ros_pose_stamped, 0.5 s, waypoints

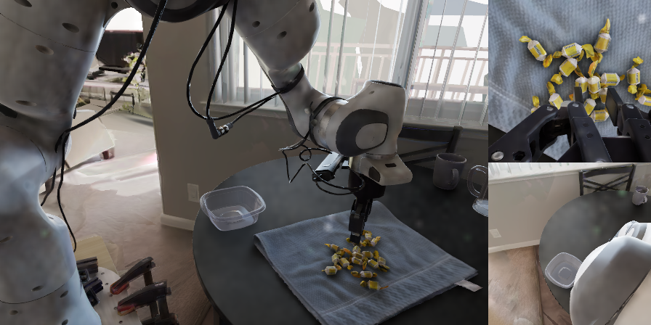R 609 -148 85, 0 1 -100, 90 43 0, 30. Camera 48 -503 531, 52 75 -41, 83 -56 2
pose: {position: {x: 0.6086, y: -0.1477, z: 0.0848}, orientation: {x: -0.533, y: -0.846, z: -0.002, w: 0.003}}
gripper: {position: 0.0297}

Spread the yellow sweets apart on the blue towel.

pose: {position: {x: 0.6121, y: -0.1466, z: 0.0983}, orientation: {x: -0.575, y: -0.818, z: 0.001, w: 0.001}}
